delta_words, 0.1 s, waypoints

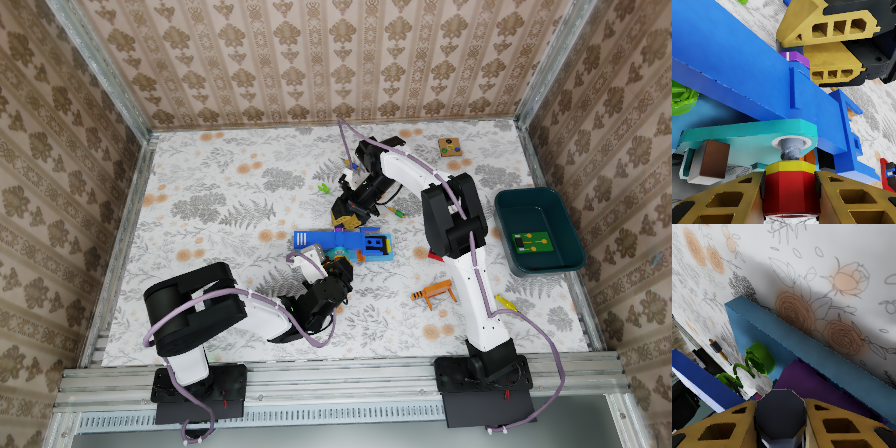R -13 874 497, -64 67 -37, 71 70 3, 21. L -15 875 392, 30 40 86, 77 -64 3, 24. Camera 939, -2 87 49, 100 2 0

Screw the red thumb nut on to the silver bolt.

R right 0 tipleft 1 close 3 L up 2 away 4 tipright 1 close 14
